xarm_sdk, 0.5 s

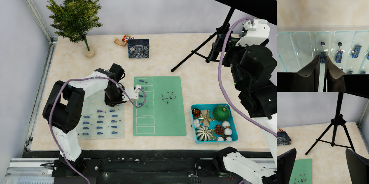R 315 -265 424, 99 -7 -11, -8 -100 -4, 86. L 302 163 19, 0 -20 -98, -100 -4 1, 12. Camera -155 16 959, 49 2 -87, 0 -100 -2
right.set_servo_cartesian([314.6, -265.3, 424.2, -158.4, -83.1, -25.8])
right.set_gripper_position(850)
left.set_servo_cartesian([301.7, 162.7, 18.5, 179.2, -11.5, -87.3])
left.set_gripper_position(117)

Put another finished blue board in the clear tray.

right.set_servo_cartesian([314.6, -265.3, 424.2, -157.9, -83.1, -26.3])
left.set_servo_cartesian([304.2, 158.8, 45.1, 179.3, -11.5, -87.3])
left.set_gripper_position(122)
